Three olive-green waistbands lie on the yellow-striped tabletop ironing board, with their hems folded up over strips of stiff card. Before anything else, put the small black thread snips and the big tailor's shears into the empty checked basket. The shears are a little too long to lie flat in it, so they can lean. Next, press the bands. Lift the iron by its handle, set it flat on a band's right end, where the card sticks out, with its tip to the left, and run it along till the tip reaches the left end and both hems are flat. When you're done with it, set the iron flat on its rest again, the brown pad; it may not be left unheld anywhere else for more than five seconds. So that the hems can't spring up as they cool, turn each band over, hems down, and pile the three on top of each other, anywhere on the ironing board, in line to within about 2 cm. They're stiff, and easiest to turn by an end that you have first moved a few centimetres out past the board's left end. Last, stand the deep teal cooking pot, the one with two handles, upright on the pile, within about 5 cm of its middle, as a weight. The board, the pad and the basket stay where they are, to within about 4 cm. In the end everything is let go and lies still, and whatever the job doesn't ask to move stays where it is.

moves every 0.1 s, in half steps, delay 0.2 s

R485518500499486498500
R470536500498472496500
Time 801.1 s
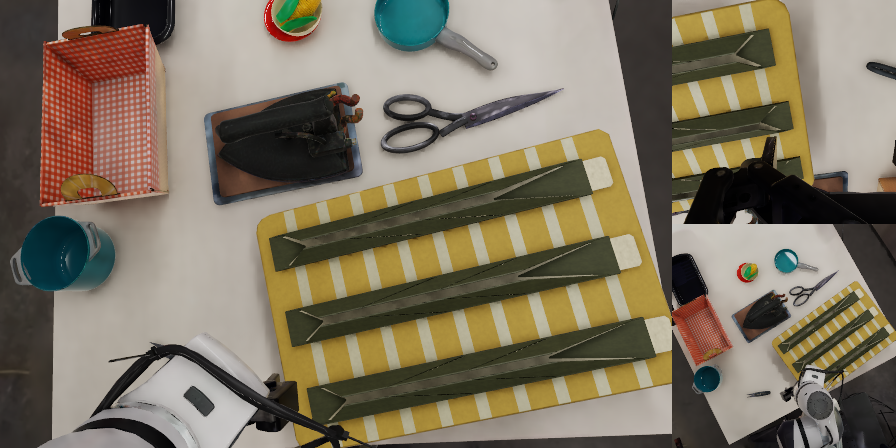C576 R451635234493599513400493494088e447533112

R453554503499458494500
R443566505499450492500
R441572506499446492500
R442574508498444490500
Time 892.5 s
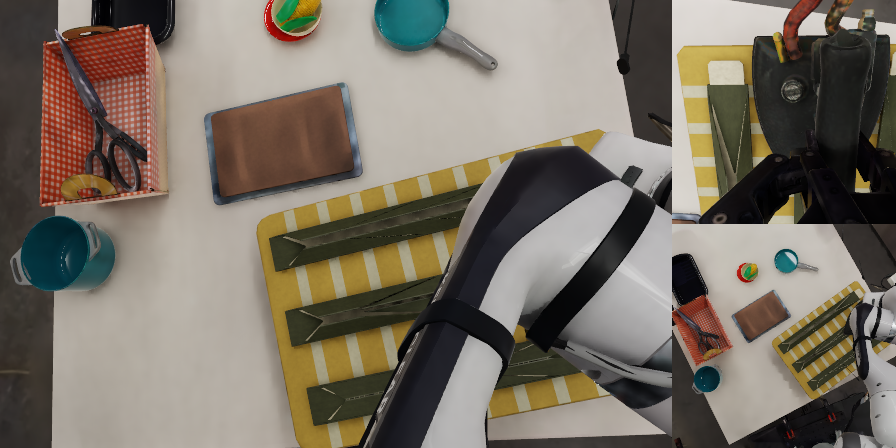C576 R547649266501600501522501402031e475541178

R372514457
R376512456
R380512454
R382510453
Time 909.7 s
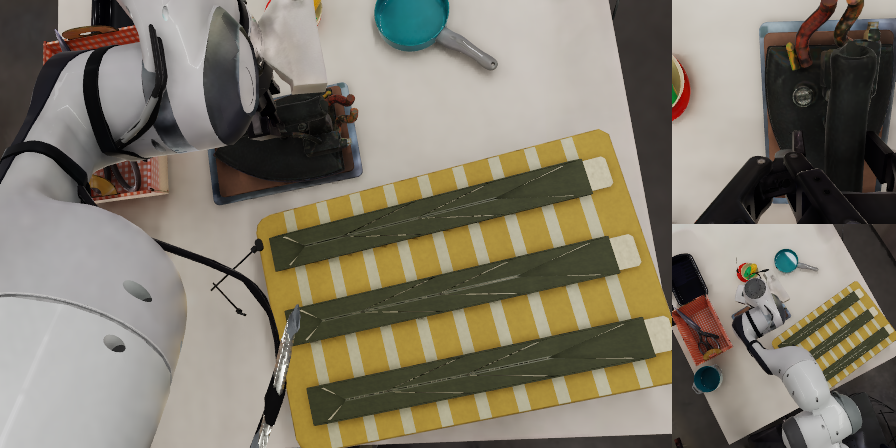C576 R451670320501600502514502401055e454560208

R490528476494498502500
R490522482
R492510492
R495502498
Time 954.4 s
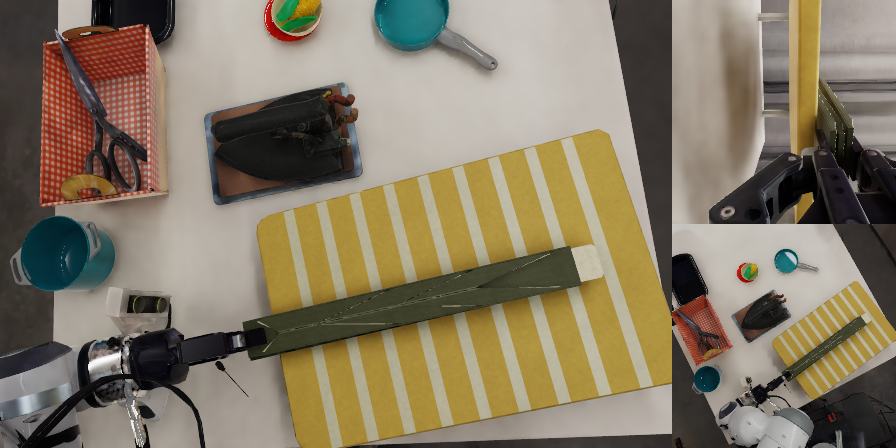C576 R449668245598500521500400500016e424560205

R497436493
R497460488
R498478486
R498486486
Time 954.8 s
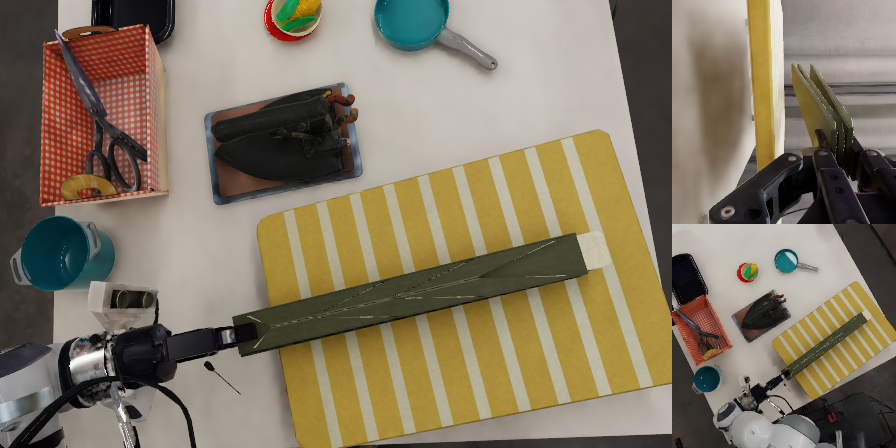C576 R449659246597500522500400499016e426554200

R496488486
R495488489
R495488493
R498488496
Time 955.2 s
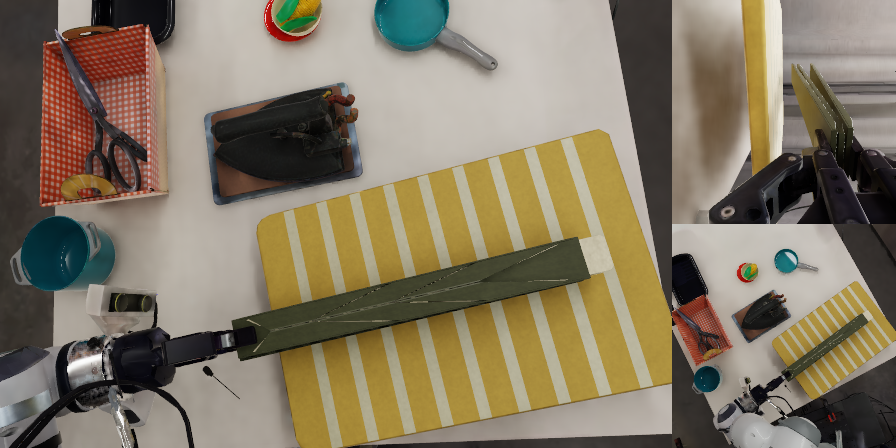C576 R449658245598501522501400500016e426553199

R499490498
R500492500
hold
hold
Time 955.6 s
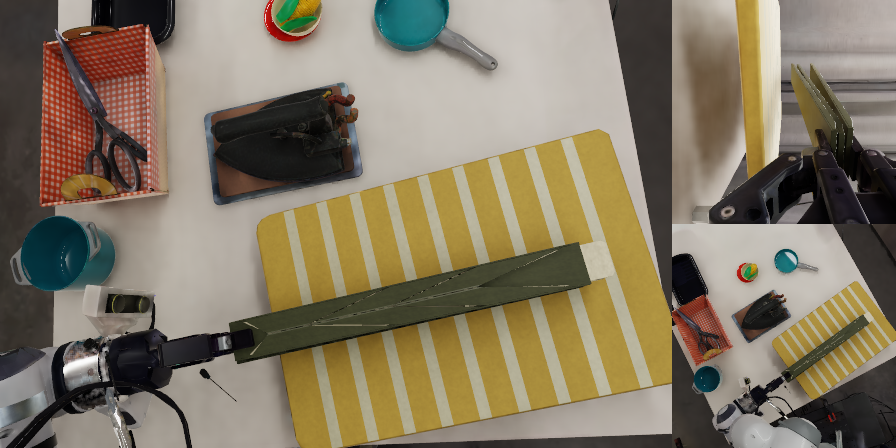C576 R449657244598500521500400500016e426552198

hold
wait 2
R498502501543500510490
R498502501588500521490
R498502501623500527490
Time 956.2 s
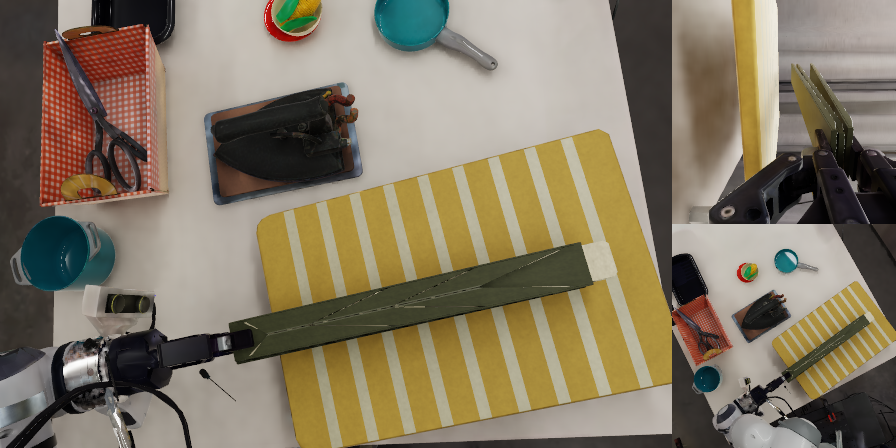C576 R449657244598499521500400498016e426552198

R500502500641500533490
R503506501648500534490
R503508503653500536490
R503510503653498536490
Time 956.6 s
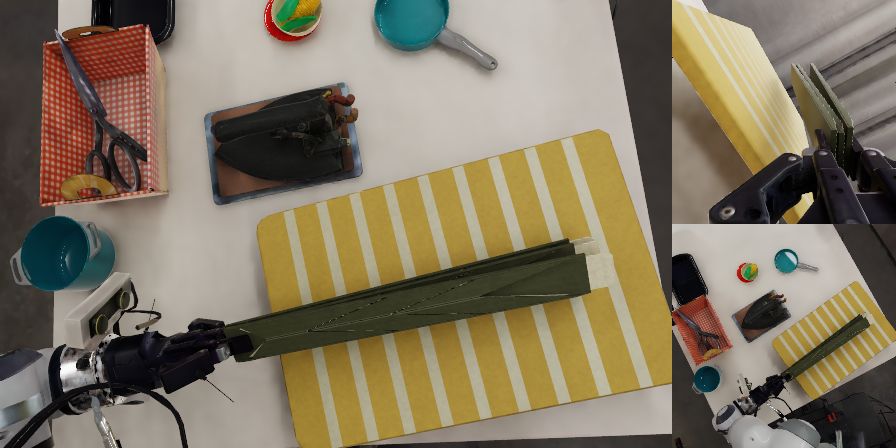C576 R448656244598499521511417446016e424552198

R503510503654498538490
R503510503654498538490
R505510502654498538490
R505508502654498538490
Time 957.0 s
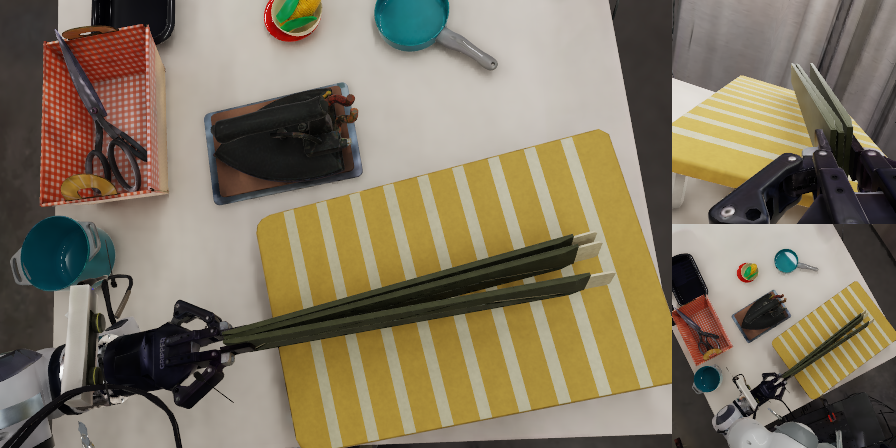C576 R448656244598498521521479404016e422552196

R504510500654498538490
R504510500654498538490
R504510500656498537490
R507508501656498537490
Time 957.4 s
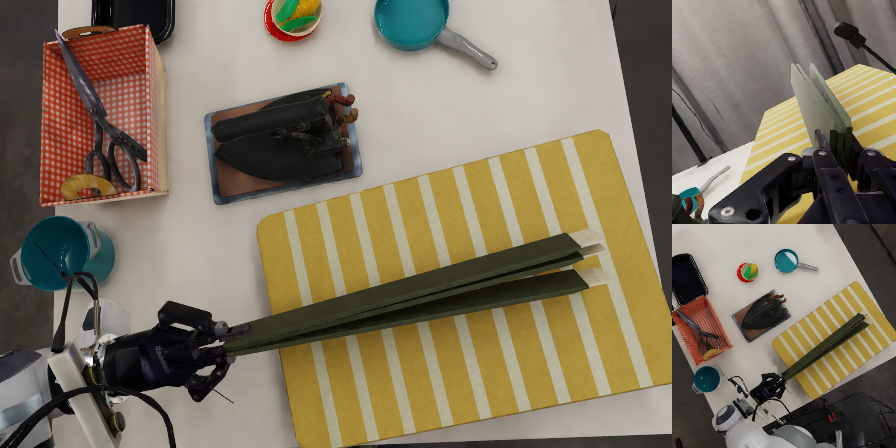C576 R448656244598498522519554418016e421551195

R507510501654498538490
R505528502610498528490
R504544500565500520490
R504544500533500512490
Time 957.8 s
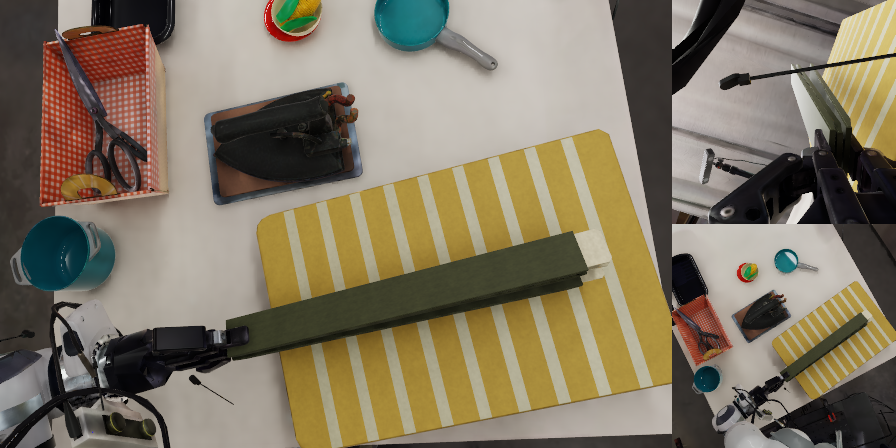C576 R448656244598498522507597478016e419551194

R504552500517500508490
R503554503511500504490
R502554504508500503490
R501550506505500502490
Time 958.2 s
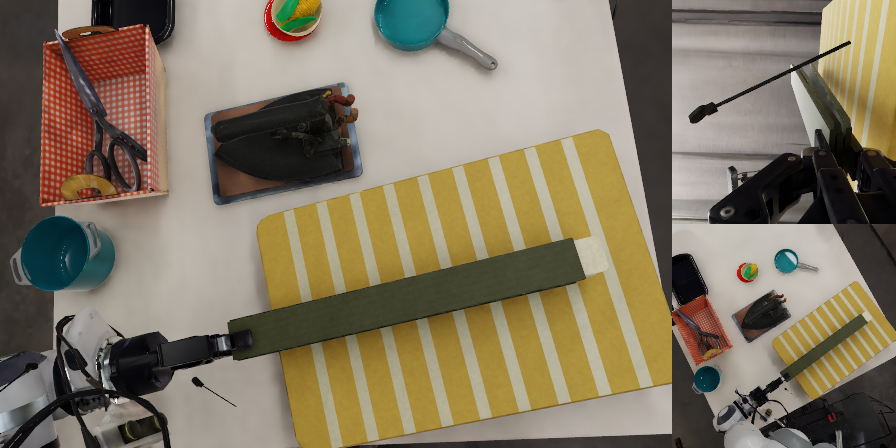C576 R448659244598499522501600497016e418552194

R498548510505500502490
R498546512506500504490
R499546513506502504490
R499546513506502504490
